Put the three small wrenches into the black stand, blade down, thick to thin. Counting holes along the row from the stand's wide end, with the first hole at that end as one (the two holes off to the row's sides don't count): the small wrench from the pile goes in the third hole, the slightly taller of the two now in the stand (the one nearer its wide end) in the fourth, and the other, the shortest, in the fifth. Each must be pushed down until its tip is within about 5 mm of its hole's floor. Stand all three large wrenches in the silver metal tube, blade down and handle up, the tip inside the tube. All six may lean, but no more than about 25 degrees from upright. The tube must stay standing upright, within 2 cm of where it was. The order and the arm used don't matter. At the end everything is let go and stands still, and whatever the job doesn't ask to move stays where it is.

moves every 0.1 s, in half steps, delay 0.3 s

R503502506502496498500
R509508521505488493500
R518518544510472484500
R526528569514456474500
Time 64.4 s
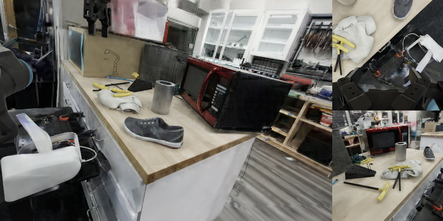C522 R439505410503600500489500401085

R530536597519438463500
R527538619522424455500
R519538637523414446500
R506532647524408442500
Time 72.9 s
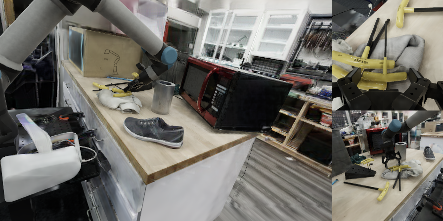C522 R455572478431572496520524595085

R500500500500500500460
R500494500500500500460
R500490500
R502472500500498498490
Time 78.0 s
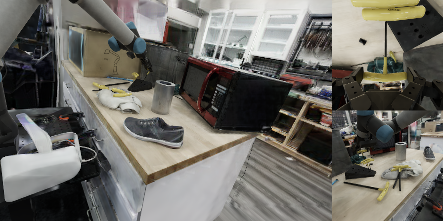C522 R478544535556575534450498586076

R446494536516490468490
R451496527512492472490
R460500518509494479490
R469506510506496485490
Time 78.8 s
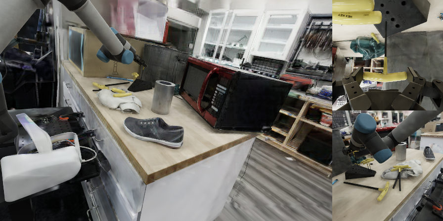C522 R468540543569555547443501582076

R498516498
R498516498
R500512498
R500508500
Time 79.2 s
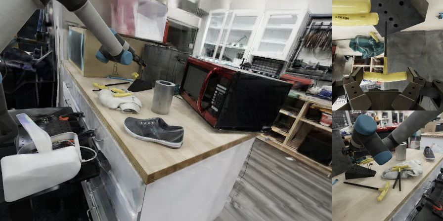C522 R467540543570554547443502582076

hold
hold
hold
R500496500
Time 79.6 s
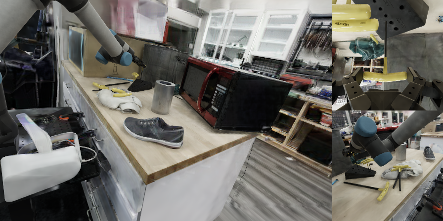C522 R467542543570555547443502582076

R500496500
R500496500
R500496500
R500496500
R500496500
R500496500
R500496500
R500496500
R500496500
R500496500
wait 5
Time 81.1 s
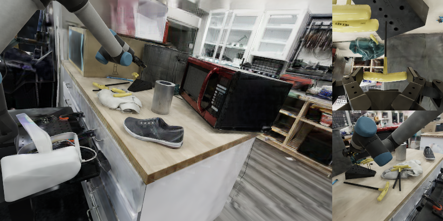C522 R467541543570554547443502582076

R502506500
R504516499500502500490
R504520499500504502490
R504520499
R504518499
R502516500
R502514502
R500512502
R500508500
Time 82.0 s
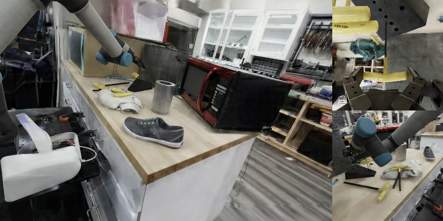C522 R467543543570555546444501583076

R500504500
hold
hold
hold
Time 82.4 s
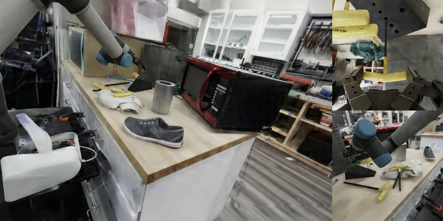C522 R467544543570555546445501583076

hold
R500500500
hold
R500502500
R500504500
R500506500
R500508500
R500510500
R500510500
R500512498
R500512498
R500512498
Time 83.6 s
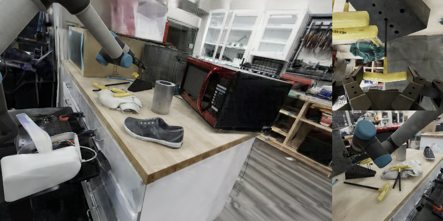C522 R467545543570555546445501583076

R500512498
R500512500
R500512500
R500512500
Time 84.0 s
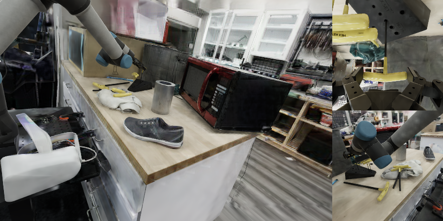C522 R467546543570555546445501583076

R500512498
R500512498
R500512498
R500512498
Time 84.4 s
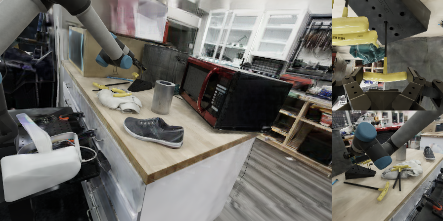C522 R467546543570555546445501583076

R500512500
R500512500
R500512500
R500512498
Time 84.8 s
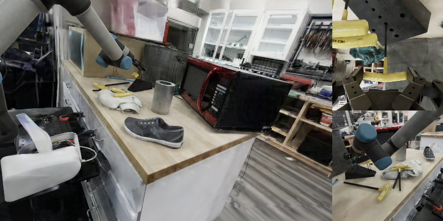C522 R467547543570555546445501583076

R500512498
R500512498
R500514498
R500512500
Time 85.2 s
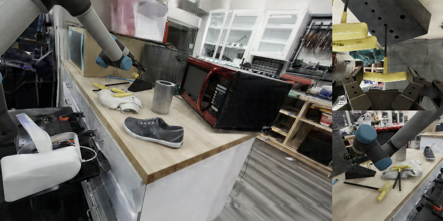C522 R467548543570555546445501583076

R500512500
R500512500
R500512498
R500512498
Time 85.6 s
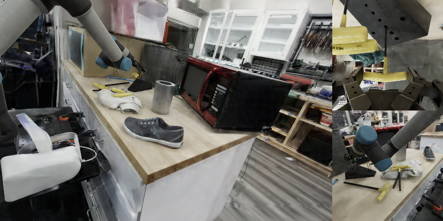C522 R467549543570555546445501583076

R500512498
R500512498
R500512498
R500512500
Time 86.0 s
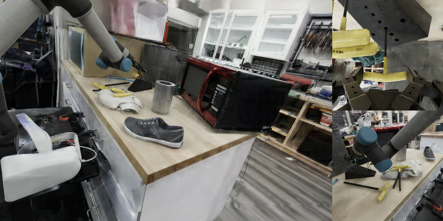C522 R467550543570555546445501583076

R500512500
R500512500
R500512500
R500512498
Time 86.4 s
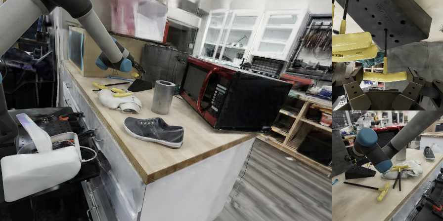C522 R467551543570555546445501583076

R500512498
R500512498
R500512498
R500512498
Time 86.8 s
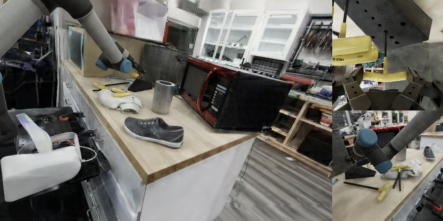C522 R467552543570555546445501583076

R500512498
R500512500
R500512500
R500512500
